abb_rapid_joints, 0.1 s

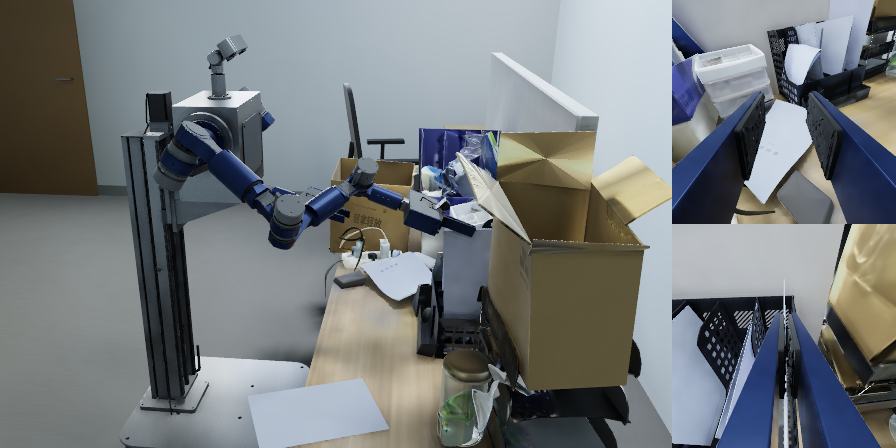R joints -33 65 32 -91 3 63 61, 698 -235 371, 94 2 -35, 1 -100 -3, 2. L joints -41 -71 130 -128 108 24 -84, 336 207 241, 93 -33 -17, -36 -92 -16, 31. Camera 520 -1775 940, -10 93 -34, 99 10 0
T_ROB_R: MoveAbsJ [-32.5,65.4,32.3,-90.9,3.3,62.7,61.0], vmax, fine, tool0;
T_ROB_R: g_MoveTo 1.7;
T_ROB_L: MoveAbsJ [-40.9,-71.1,130.2,-128.4,108.1,23.5,-83.8], vmax, fine, tool0;
T_ROB_L: g_MoveTo 30.6;

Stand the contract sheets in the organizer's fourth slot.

T_ROB_R: MoveAbsJ [-36.4,66.6,35.7,-84.6,4.2,56.5,57.6], vmax, fine, tool0;
T_ROB_R: g_MoveTo 0.0;
T_ROB_L: MoveAbsJ [-41.0,-71.4,130.5,-128.0,109.3,23.9,-84.3], vmax, fine, tool0;
T_ROB_L: g_MoveTo 29.4;
